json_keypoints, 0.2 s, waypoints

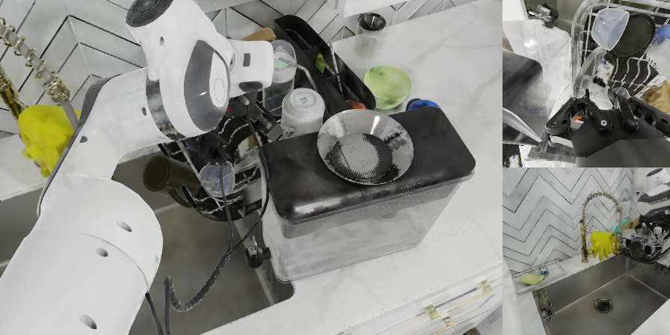R 760 240 163, 36 -29 -89, 44 89 -11, 47. Camera 259 7 832, 51 27 -82, 46 -89 -1
{"arm": {"points": [716.8, 274.9, 269.5, 745.6, 210.5, 166.9, 775.1, 269.9, 159.6]}}

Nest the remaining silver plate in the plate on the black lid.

{"arm": {"points": [735.2, 274.1, 265.7, 780.7, 227.7, 159.5, 814.2, 284.3, 170.0]}}
